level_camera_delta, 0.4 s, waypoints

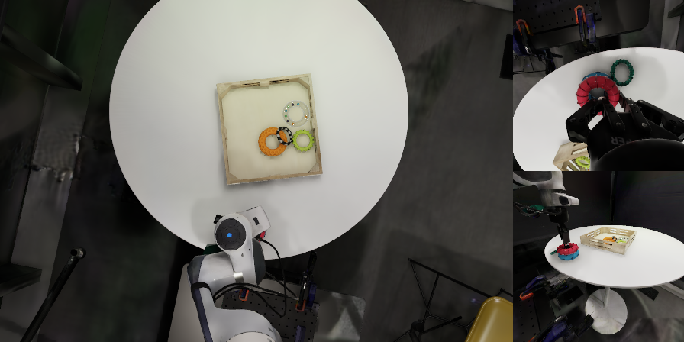R -53 1436 -72, 0 100 -1, -93 0 36, 28. Camera 1479, 0 100 6, 100 0 0

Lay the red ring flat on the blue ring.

R501500499500500500526
